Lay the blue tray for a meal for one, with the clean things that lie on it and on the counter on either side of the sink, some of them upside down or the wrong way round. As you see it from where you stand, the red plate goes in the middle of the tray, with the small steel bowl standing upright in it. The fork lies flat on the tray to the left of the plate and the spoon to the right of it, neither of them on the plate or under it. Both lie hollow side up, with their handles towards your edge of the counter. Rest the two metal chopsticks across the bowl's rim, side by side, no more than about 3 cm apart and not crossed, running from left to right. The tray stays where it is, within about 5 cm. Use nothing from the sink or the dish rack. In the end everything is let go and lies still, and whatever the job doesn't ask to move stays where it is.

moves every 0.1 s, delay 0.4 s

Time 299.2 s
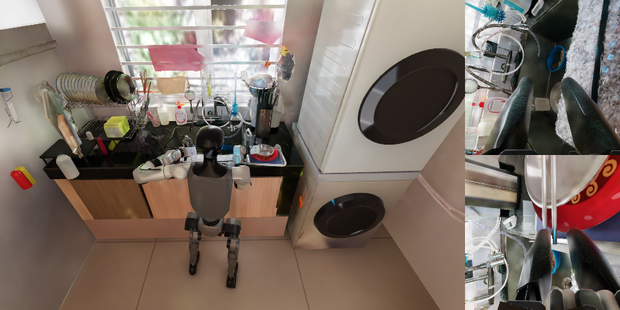C538 R531709524545556569504576436015e513710454 L444692507551537578517584449028e394673430

R518483495502474477500
R515487496501473479500
R517492494500473479540
R517493494500473479540
R517494489499474478537
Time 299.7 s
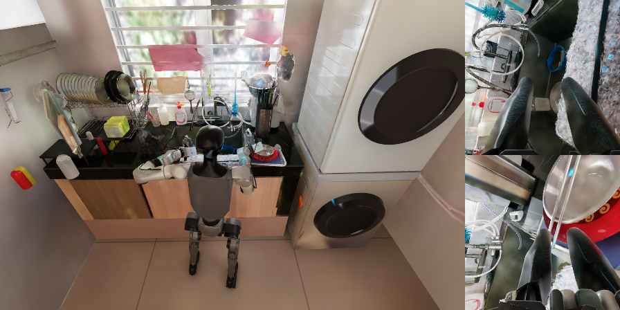C538 R537700519540543581543569442015e525711447 L444692507551537578517584449028e394673430

R517494486497475478518
R512490476493478478507
R508484469489481478500
R500478467489486482500
R496476469489490486500
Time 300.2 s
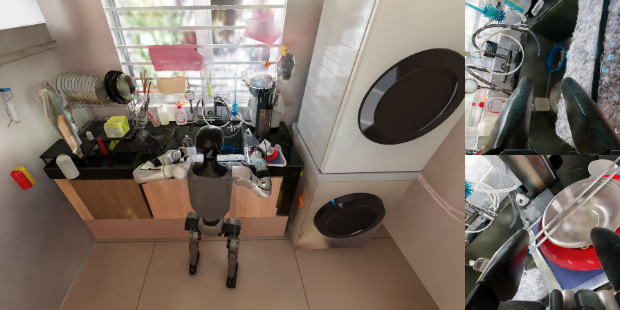C538 R545698516519535592583544466064e544703435 L444692507551537578517584449028e394673430

R497482481494495494500
R499488491498498499500
R502493498
R504493499
R505493499
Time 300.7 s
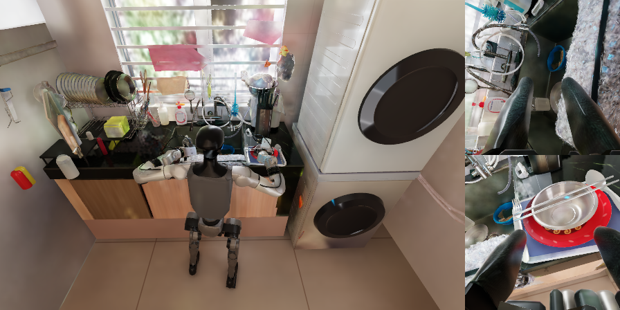C538 R545692504511546588597514480065e554691427 L444692507551537578517584449028e394673430

R504493499e500501501
R503495500e499503502
R502498499
R501498500
hold
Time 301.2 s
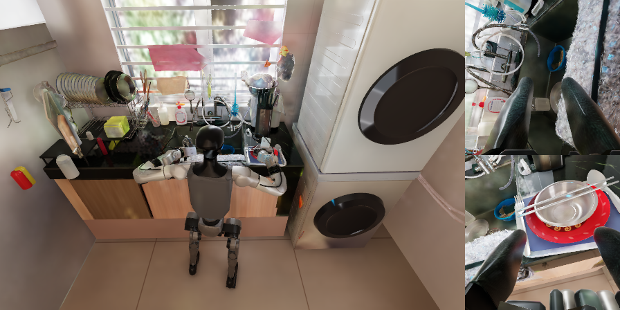C538 R545690504510546588597516481065e555689426 L444692507551537578517584449028e394673430

hold
hold
hold
hold
hold
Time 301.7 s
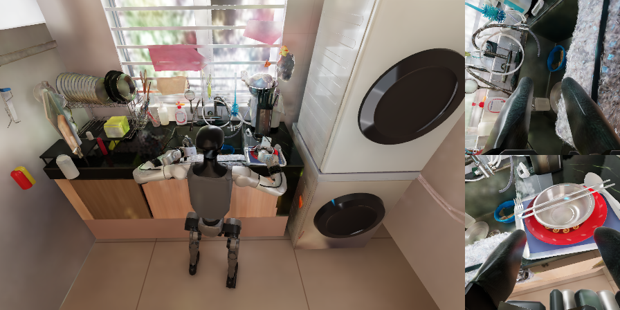C538 R546690504511545588597516480065e555689426 L444692507551537578517584449028e394673430

hold
hold
hold
hold
hold
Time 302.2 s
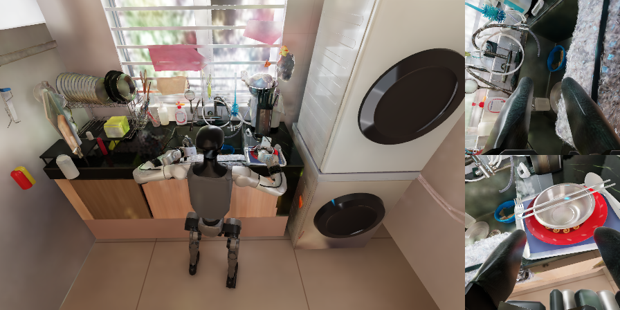C538 R546690504511545588597516480065e555689426 L444692507551537578517584449028e394673430

hold
hold
hold
hold
hold
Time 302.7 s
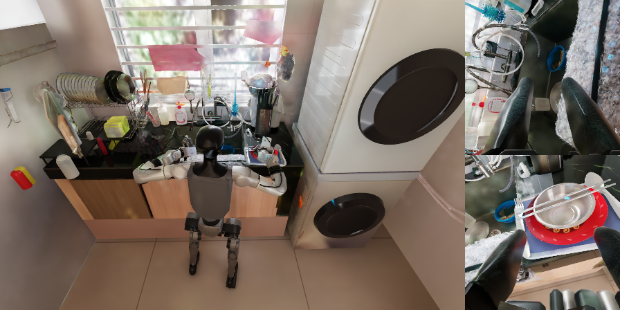C538 R546690504511546588597516480065e555689426 L444692507551537578517584449028e394673430

done
